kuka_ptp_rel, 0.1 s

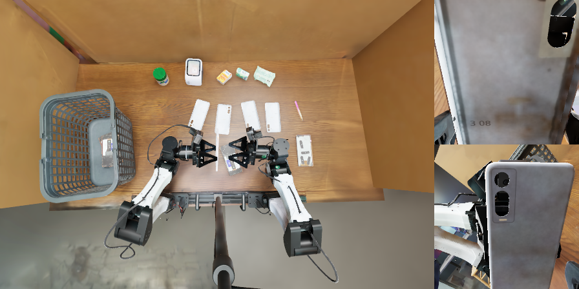R joints 7 67 28 29 -80 41, 228 -54 266, 6 100 -2, 62 -5 -78, 94. L joints -15 76 27 35 74 -39, 222 17 229, -2 -100 -6, -62 -4 78, 81. Camera 141 1 1019, 15 0 -99, 0 -100 0

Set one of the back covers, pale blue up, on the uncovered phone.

R: PTP_REL {A1 -0.13, A2 0.13, A3 0.03, A4 0.93, A5 -0.39, A6 0.86}
R: GRIP(95.1)
L: PTP_REL {A1 -0.50, A2 -0.07, A3 0.18, A4 -0.06, A5 0.03, A6 -0.19}
L: GRIP(76.5)
